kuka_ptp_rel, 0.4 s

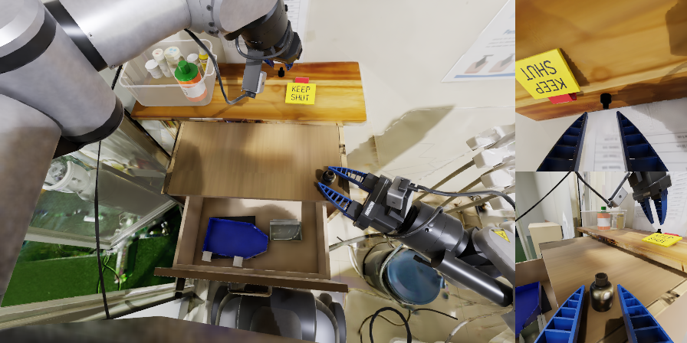R joints 9 -44 16 -102 39 -44 -25, 326 -106 -17, 49 87 -4, 87 -49 -1, 42. L joints -99 30 -80 -50 -93 -60 64, 602 18 53, 42 -17 -89, 31 95 -3, 37. Camera 135 -10 444, 39 13 -91, 10 -99 -9

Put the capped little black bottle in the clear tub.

R: GRIP(41.7)
L: PTP_REL {A1 1.73, A2 -2.47, A3 -0.36, A4 4.28, A5 -0.56, A6 2.77, A7 4.11}
L: GRIP(37.3)
